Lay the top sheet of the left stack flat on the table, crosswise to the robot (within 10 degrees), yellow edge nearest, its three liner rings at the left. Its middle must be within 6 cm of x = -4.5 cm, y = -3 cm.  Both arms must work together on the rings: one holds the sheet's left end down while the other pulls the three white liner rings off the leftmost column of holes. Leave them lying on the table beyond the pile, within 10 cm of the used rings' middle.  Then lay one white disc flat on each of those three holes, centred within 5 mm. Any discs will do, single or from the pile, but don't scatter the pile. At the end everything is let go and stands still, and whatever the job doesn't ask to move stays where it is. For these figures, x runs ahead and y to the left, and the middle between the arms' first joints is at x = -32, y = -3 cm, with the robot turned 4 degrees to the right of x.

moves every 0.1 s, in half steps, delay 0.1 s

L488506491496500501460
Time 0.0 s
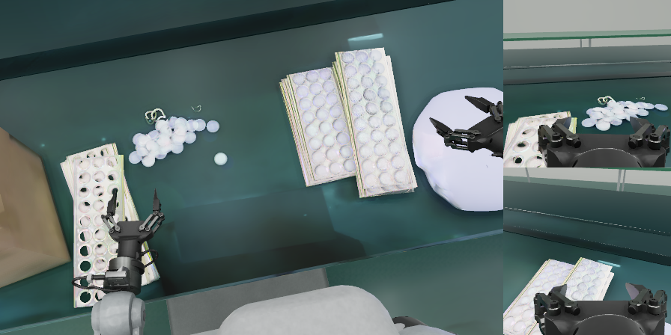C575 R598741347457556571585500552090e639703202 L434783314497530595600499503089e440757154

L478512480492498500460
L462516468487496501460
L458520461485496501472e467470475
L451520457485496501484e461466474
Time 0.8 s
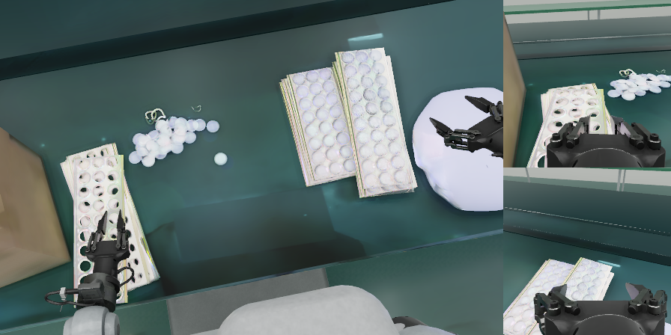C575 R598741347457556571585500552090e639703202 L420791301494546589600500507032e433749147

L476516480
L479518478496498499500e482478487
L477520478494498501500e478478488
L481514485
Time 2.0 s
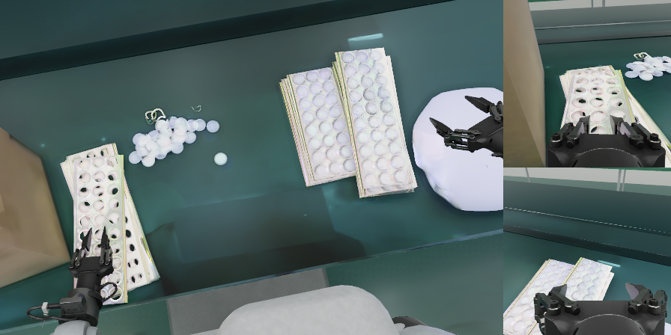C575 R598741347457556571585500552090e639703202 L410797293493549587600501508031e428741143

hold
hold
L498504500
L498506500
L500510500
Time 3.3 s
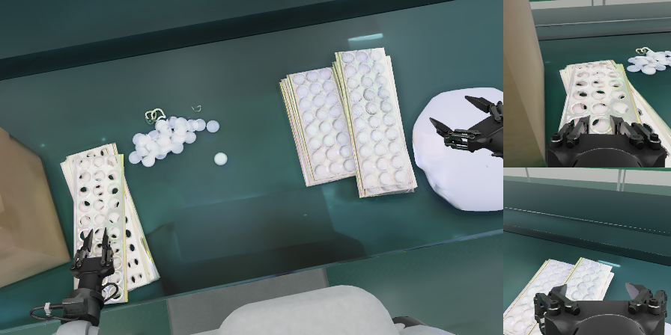C575 R598741347457556571585500552090e639703202 L410801293492549587600501508031e428742143

L500500500500500500500
hold
hold
hold
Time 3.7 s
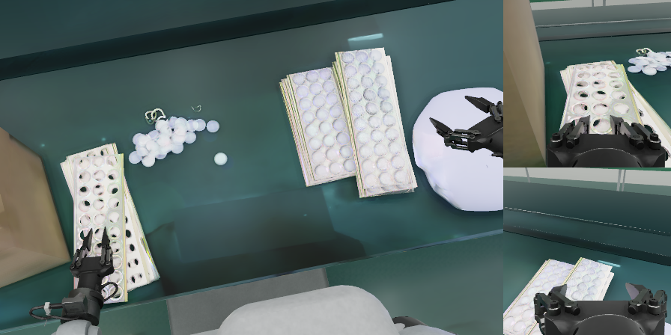C575 R598741347457556571585500552090e639703202 L409801294492549587600501508031e428742144

hold
L502506499
L502512499
L503510480
L504510460
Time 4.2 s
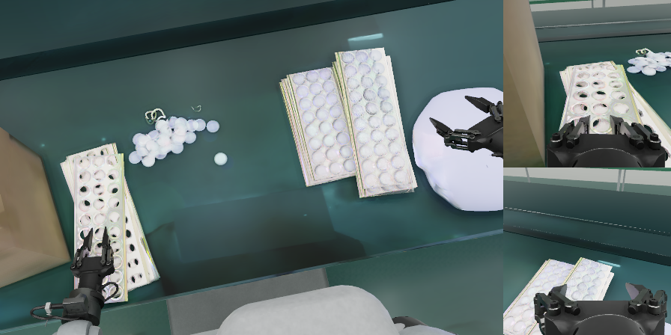C575 R598741347457556571585500552090e639703202 L410801294492548588600501508031e428741143

L504510443
L503510439
L502496457
L499484477
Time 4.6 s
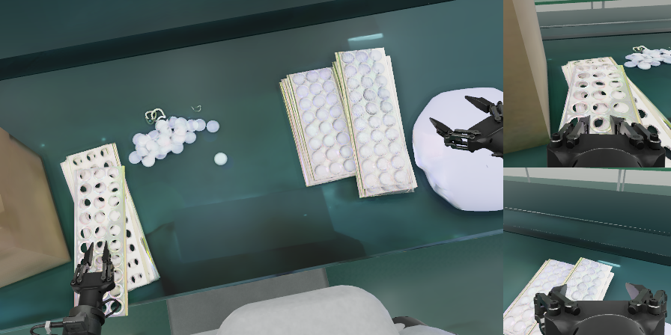C575 R598741347457556571585500552090e639703202 L411801285493548588600501508031e432734137

L506470475499496494490
L515460464505494489490
L519466455507490481493
L517474455507486473500
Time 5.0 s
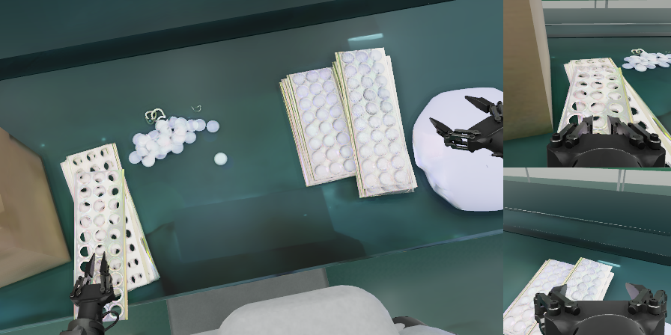C575 R598741347457556571585500552090e639703202 L413796278493548588599494511023e437727132

L514482460508484469500
L511488464510482469500
L510492465510482469500e512454484
L509498463508482469500e494448484
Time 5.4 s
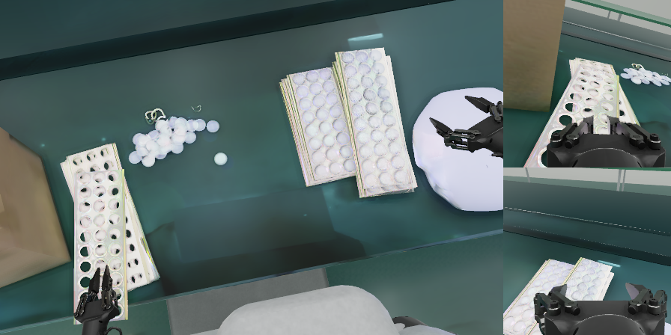C575 R598741347457556571585500552090e639703202 L416792270493543590593470522022e447720127

L513502462506484468500
L515500464508484469500
L513498464508484469500e498456489
L511498464508482469500e482450489
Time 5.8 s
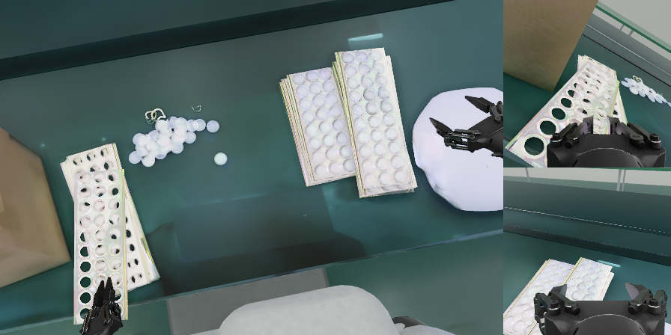C575 R598741347457556571585500552090e639703202 L419791263491539592580448530022e450711125

L515500463506484468500
L517500463508484467500
L513498464508484469500e491462496
L511500464506484468500e474458496
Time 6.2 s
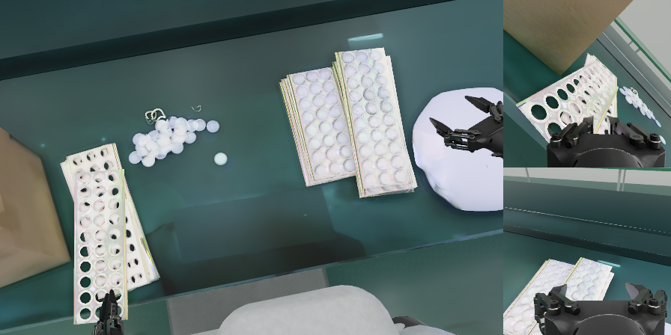C575 R598741347457556571585500552090e639703202 L422790256489535593561428535022e450703123

L515500463508484469500
L515500463508484469500
L513500464508482467500e484466498
L513498464508484467500e471466501
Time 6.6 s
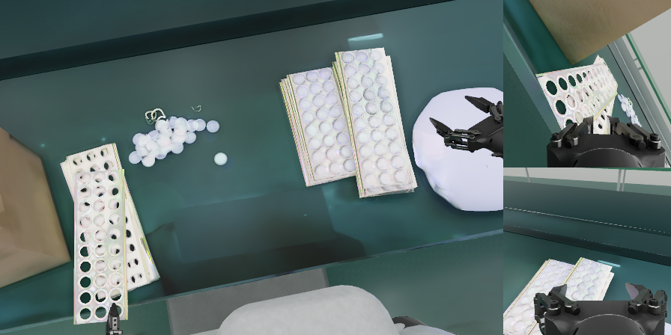C575 R598741347457556571585500552090e639703202 L424788249485532594537414535022e449696123

L519502463506486468500
L515504463506484468500
L512512466507486473500e484488500
L510520469505490481500e468498503
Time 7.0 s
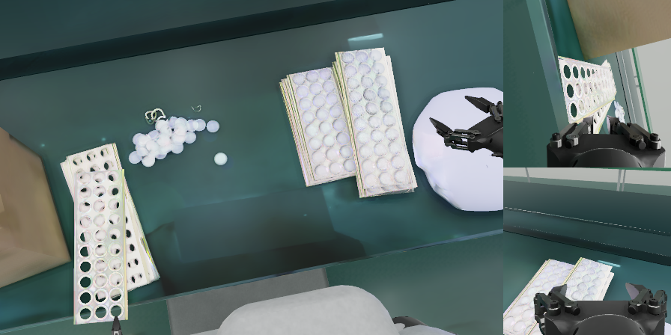C575 R598741347457556571585500552090e639703202 L427788242481530594512406533022e448692123

L510522476502494484500
L507516481501494488500
L502508492501496494500
L500508498e475506502
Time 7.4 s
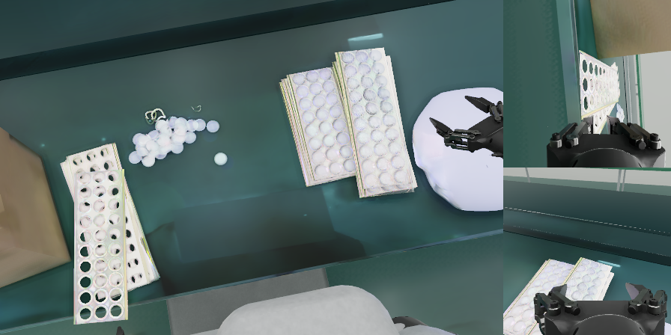C575 R598741347457556571585500552090e639703202 L428791238480531593501405531022e444692123

L500512498e468508505
L503514497500500498500
L501514496
L501514496
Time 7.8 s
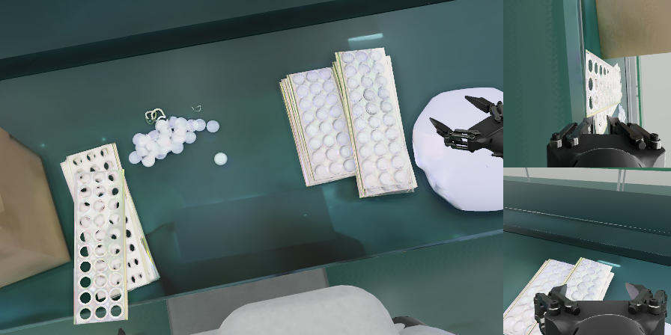C575 R598741347457556571585500552090e639703202 L429794237479530593500405531022e441693123

L500510498
Le485502503
Le485500503
hold
